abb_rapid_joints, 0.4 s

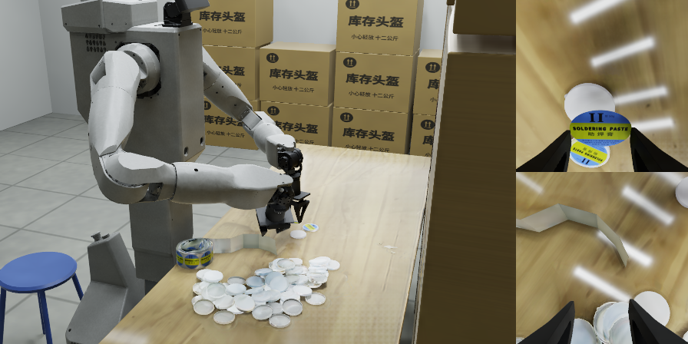R joints -48 -55 72 100 -6 -1 74, 456 -157 112, -30 43 -85, 82 57 0, 44. L joints 31 35 -60 -105 -49 37 88, 467 64 60, 8 -1 -100, -94 33 -8, 46. Camera 954 -1659 880, -32 88 -34, 94 34 0
T_ROB_R: MoveAbsJ [-48.2,-55.0,72.2,99.6,-6.4,-0.9,74.3], vmax, fine, tool0;
T_ROB_R: g_MoveTo 44.2;
T_ROB_L: MoveAbsJ [31.4,35.1,-59.8,-104.7,-48.8,37.3,87.8], vmax, fine, tool0;
T_ROB_L: g_MoveTo 46.2;

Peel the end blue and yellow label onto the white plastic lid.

T_ROB_R: g_MoveTo 45.0;
T_ROB_L: MoveAbsJ [41.2,32.8,-71.9,-100.4,-55.5,37.2,94.6], vmax, fine, tool0;
T_ROB_L: g_MoveTo 42.8;
